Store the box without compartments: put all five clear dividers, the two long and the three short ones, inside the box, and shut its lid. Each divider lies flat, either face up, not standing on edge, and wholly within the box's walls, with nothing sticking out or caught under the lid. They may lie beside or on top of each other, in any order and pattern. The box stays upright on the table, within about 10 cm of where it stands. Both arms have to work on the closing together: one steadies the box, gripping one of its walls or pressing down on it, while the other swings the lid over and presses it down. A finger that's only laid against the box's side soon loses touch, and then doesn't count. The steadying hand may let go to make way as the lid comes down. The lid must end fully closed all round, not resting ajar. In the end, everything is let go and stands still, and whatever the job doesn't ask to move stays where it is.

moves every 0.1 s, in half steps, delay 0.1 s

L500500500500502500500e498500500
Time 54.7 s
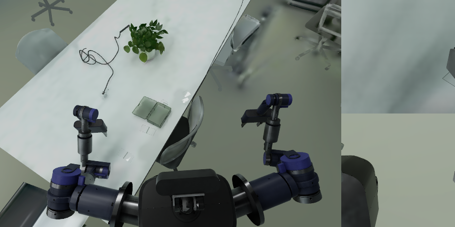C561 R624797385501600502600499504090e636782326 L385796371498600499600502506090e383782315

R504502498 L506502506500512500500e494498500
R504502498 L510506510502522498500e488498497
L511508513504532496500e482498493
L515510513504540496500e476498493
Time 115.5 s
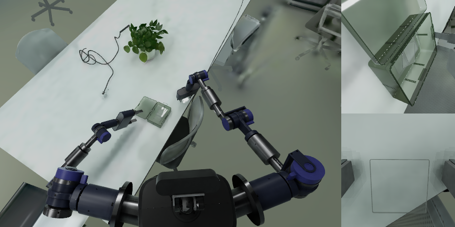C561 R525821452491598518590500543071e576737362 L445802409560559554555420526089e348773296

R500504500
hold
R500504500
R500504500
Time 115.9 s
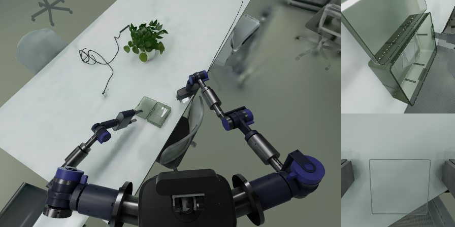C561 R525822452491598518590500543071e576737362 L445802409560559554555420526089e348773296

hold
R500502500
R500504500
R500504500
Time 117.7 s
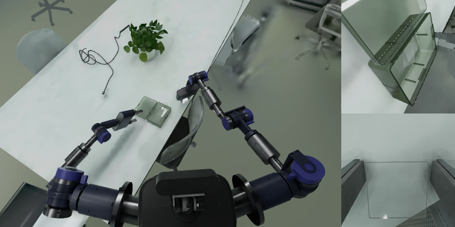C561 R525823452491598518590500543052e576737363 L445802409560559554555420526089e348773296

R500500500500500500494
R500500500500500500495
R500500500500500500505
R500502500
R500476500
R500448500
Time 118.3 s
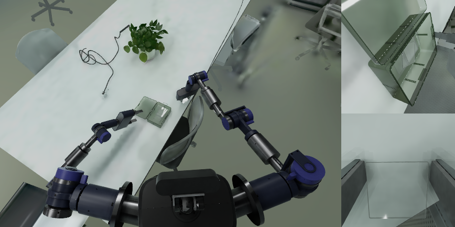C561 R525822452491598518590500543051e576737362 L445802409560559554555420526089e348773296

R479430489506486504500
R459420478514470509500
R440432463515466511500
R426444452514468509500
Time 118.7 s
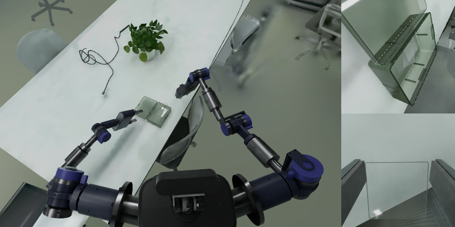C561 R520807449485596523583500555051e575745357 L445802409560559554555420526089e348773296

R455472470508482504500
R488494491
hold
hold
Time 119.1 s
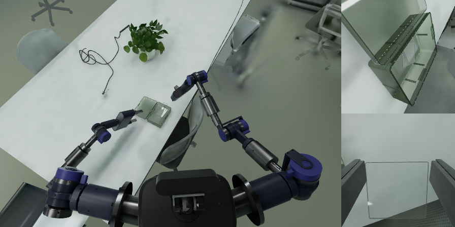C561 R511801444479594526576499565051e572749352 L445802409560559554555420526089e348773296

hold
R455504478e476492491
R360508423498500502500e428478464
R296508376e397466441
R335500392502496500500e417470446
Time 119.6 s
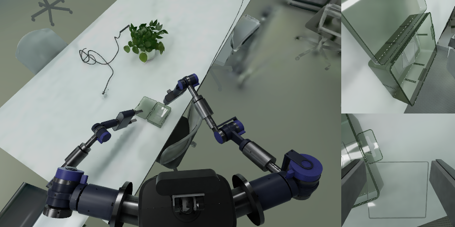C561 R493803433479594525577501563051e565747348 L445802409560559554555420526089e348773296

R430498451e465490472
R488498491
hold
hold
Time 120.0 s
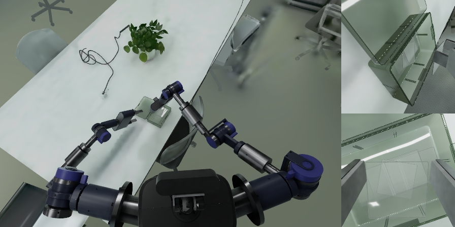C561 R477803422478594526576500565051e556744342 L445802409560559554555420526089e348773296

hold
R500512500
R500524500
R500528500
R500528500
R500526500
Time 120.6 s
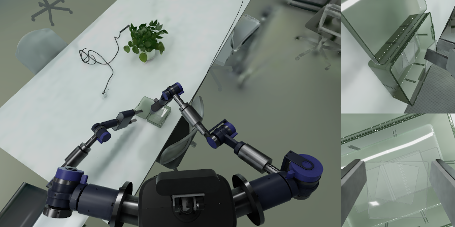C561 R477807423478594526576500565051e556744342 L445802409560559554555420526089e348773296

R500526500
R500528500e512510505
R500526500e512510507
R502512502500500500514
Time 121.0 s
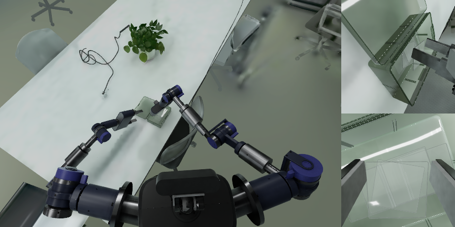C561 R477813422478594526576500565051e557746342 L445802409560559554555420526089e348773296

R500500500500500502511
R500484500
R500470500
R500444500500500500485
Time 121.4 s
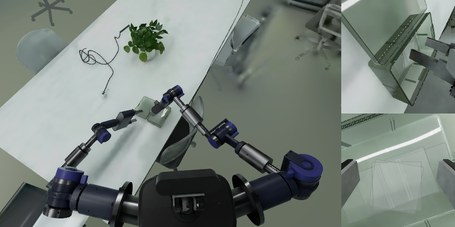C561 R477812423478594526576500565062e558746343 L445802409560559554555420526089e348773296

R500424500500500500485
R529430513508486506481
R559444525513474513484
R543478516508486508494e552544509
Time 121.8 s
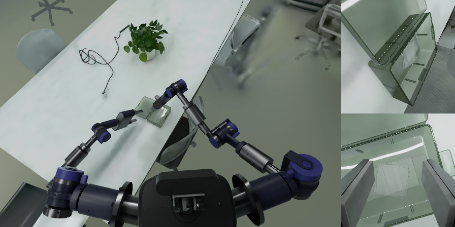C561 R481797425472592528570500571036e560748343 L445802409560559554555420526089e348773296

R514502503e524514509
hold
hold
hold
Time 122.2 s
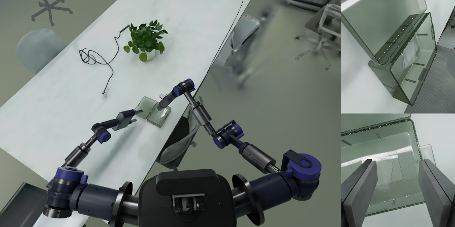C561 R485796426469591528568500573033e567754344 L445802409560559554555420526089e348773296

R504504504502496502500e508508500
R519520513506486506500e534530500
R537536520509478512500e560550497
R549542520511476515500e574560492
R551536515511478511500e571552489
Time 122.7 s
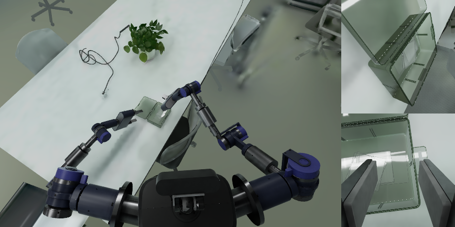C561 R490800429459587528558500582033e574760344 L445802409560559554555420526089e348773296

R536524508510486506500e549534490
R516512503504496502500e520514495
R504504500
hold
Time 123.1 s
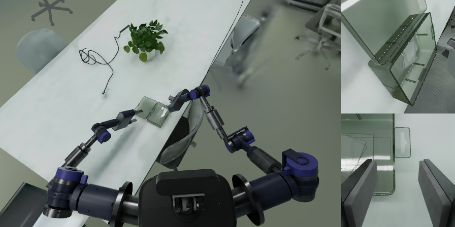C561 R496805431454584529551498586033e584767342 L445802409560559554555420526089e348773296

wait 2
R496518498e500504496
R494550498e503510488
R496556496e503512486
R498528496e500506492
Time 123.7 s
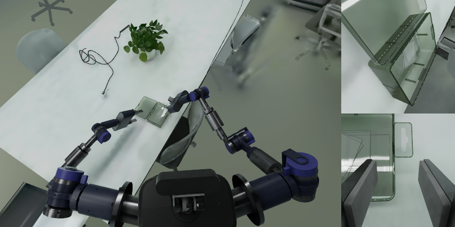C561 R495810431453583530551497586033e584768341 L445802409560559554555420526089e348773296

R498504500
hold
hold
hold
R500502500500498500467
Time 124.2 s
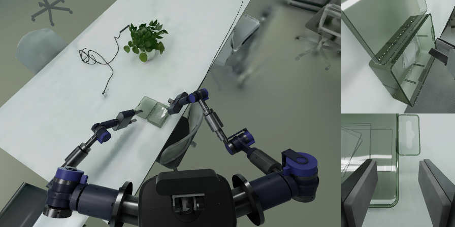C561 R495813430454583530551498586033e584769340 L445802409560559554555420526089e348773296

R500500500500500500467
R500500500500500500486
hold
hold
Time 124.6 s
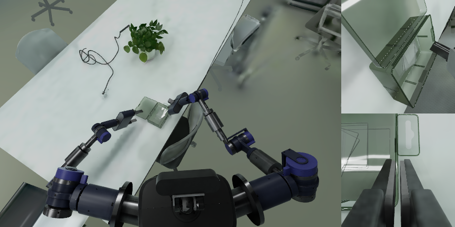C561 R495813430453584529550498586003e584769340 L445802409560559554555420526089e348773296

hold
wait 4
L502512504502496498500
L506522506502494494500
L506526504500494494500
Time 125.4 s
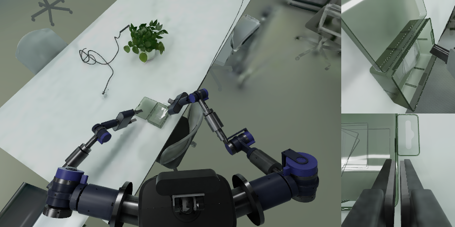C561 R495813430453584529550497587003e584769340 L445804410560557556553419526089e349774295

L506522502500494496500
L508518508500496496500
L509520512502496496500
L508516508
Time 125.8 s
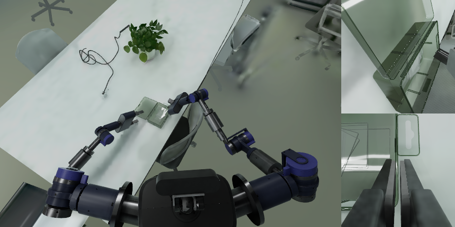C561 R495813430453583529550497587003e584769340 L447809411560555558549417528089e353777292

L511508511
L515502521500496500500
L511500517
L511498515
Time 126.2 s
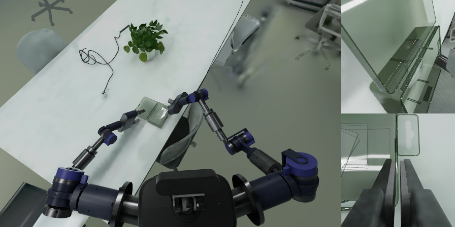C561 R495813430453583529550497587003e584769340 L449811414559554560548417528089e357779293

L513498521
L511498517
L512488509506508510500
L516480507511514519500
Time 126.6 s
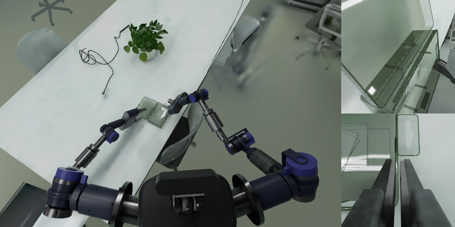C561 R495813430453584529550498586003e584769340 L451811417558555559550418528089e359779297

L510474506513516521500
L504474504511516523500
L504474500511516523500
L506472498513518521500
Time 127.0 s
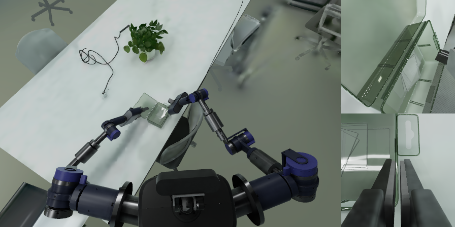C561 R495813430453583529550498586003e584769340 L454806418556560557565425514089e357776304

L508474494511518521500
L510474492511518523500
L513476489511518523500
L515478487511518521500
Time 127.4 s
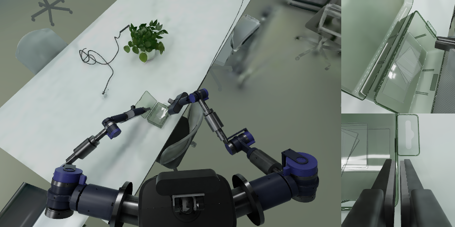C561 R495813430453583529550497587003e584769340 L456800416554564555577436498089e355771311

L515484487509518518500
L515490489507516516500
L510492492507510512500
L510494492506508510500
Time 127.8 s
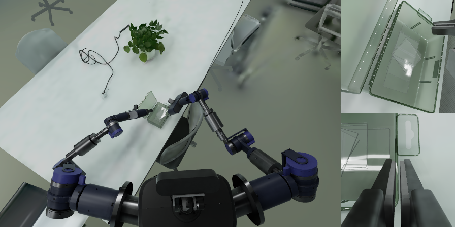C561 R495813430453584529550497587003e584769340 L459797413552567553584448484089e354768317

L512496491505510512500
L512496491505510512500
L508498494502506506500
L506498496502506506500e512506501
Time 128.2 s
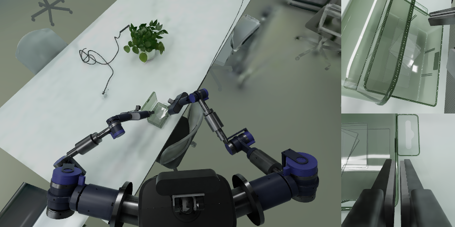C561 R495813430453584529550497587003e584769340 L461796412550569552586456476089e355767320

L508498492506506508500e512508501
L510498492504506506500
L508500494504506506500
L504498496504504504500
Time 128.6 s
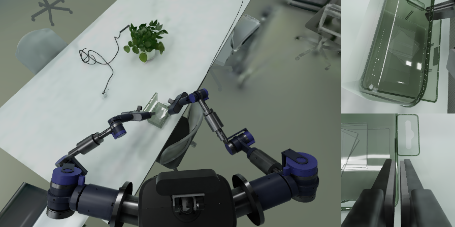C561 R495813430453584529550497587003e584769340 L463796410549571551587461471089e357767321

L504500496502504504500
L506502496502504506500
L506500496504504506500
L504500496504506504500e508508496
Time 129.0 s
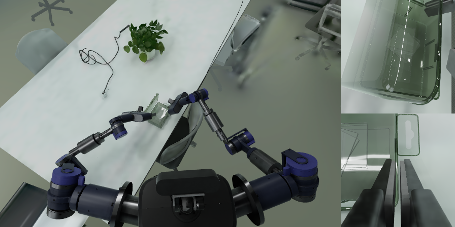C561 R495813430453584529550497587003e584769340 L464796409547572551588465468089e357766322

L504500496504504504500e508508494
L504500496502502502500
L504500496502504502500
L504500498
